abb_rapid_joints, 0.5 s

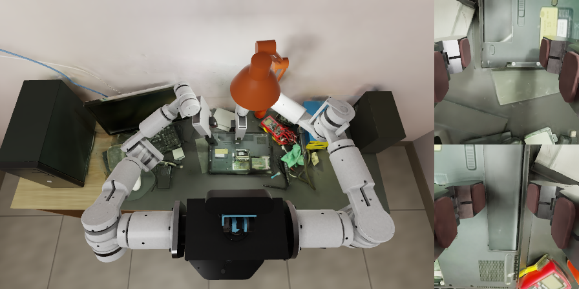R joints -6 98 10 -43 77 90 -39, 532 -57 52, 4 3 -100, 100 -5 4, 63. L joints -143 -94 143 -86 -52 104 23, 520 67 98, 0 -27 -96, -100 5 -1, 101. Camera -47 45 1338, 38 1 -93, -1 -100 -1
T_ROB_R: MoveAbsJ [-6.1,97.9,10.1,-43.1,77.4,90.1,-39.2], vmax, fine, tool0;
T_ROB_R: g_MoveTo 63.0;
T_ROB_L: MoveAbsJ [-143.0,-93.6,142.9,-86.4,-51.6,104.3,23.4], vmax, fine, tool0;
T_ROB_L: g_MoveTo 101.3;

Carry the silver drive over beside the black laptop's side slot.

T_ROB_R: MoveAbsJ [-4.1,97.5,11.0,-43.5,78.4,92.1,-39.3], vmax, fine, tool0;
T_ROB_R: g_MoveTo 63.5;
T_ROB_L: MoveAbsJ [-143.0,-93.4,143.0,-86.6,-51.4,104.4,23.2], vmax, fine, tool0;
T_ROB_L: g_MoveTo 101.1;
